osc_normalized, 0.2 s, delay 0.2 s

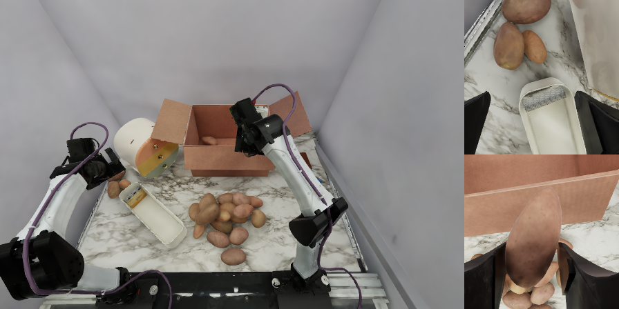R 393 -146 308, 65 -9 -76, -19 -98 -5, 52. L 382 417 190, 58 32 -75, 56 -83 8, 92. Camera -59 -59 851, 62 -3 -78, -5 -100 0

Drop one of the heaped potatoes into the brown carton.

[0.001, 0.001, -0.003, 0.000, 0.000, 0.000, 0.76, 0.015, 0.037, -0.054, 0.008, 0.026, 0.033, -1.00]
